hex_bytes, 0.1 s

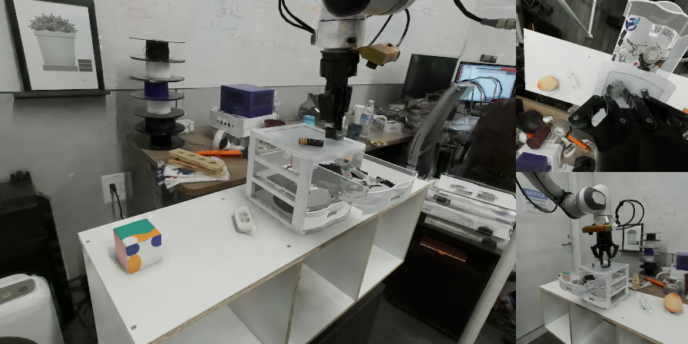R 182 171 650, 12 99 1, -55 7 -83, 34. Camera 365, 3 40 92, 100 -9 0

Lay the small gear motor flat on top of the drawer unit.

8077FE7F7800800800FF7
